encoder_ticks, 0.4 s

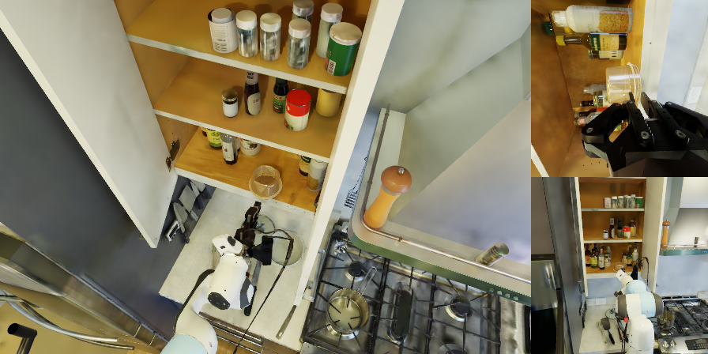R joints -12 -1 7 -126 -15 210 -78, 718 -3 577, 99 4 -12, -12 0 -99, 19. Camera 198 -227 1609, 52 19 -83, 35 -94 0
1915,2039,2125,615,1875,4440,1165,19

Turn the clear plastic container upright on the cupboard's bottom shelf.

1916,2076,2132,650,1887,4444,1152,19
